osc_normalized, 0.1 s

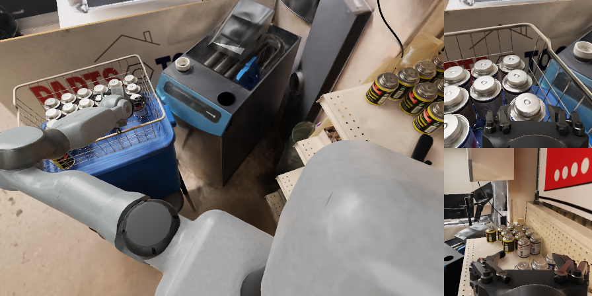R 293 -581 290, 85 45 -27, 48 -88 1, 89. L 452 729 -205, 61 42 -67, 57 -82 0, 63. Camera -32 55 714, 42 22 -88, 46 -89 0

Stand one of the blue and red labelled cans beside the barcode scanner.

[0.000, 0.000, 0.000, 0.000, 0.000, 0.000, -1.00, 0.014, 0.011, -0.024, 0.000, 0.000, 0.000, -0.30]
